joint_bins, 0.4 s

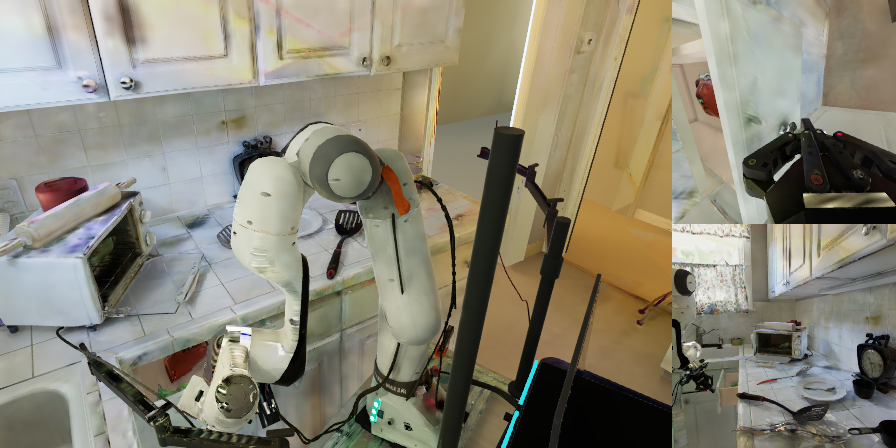R joints 35 15 21 -150 -83 140 64, 288 294 -141, 54 -20 -82, -76 30 -58, 0. Camera -324 661 721, 54 -70 -47, -79 -61 0

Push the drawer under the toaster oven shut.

114 133 114 138 111 138 117 1
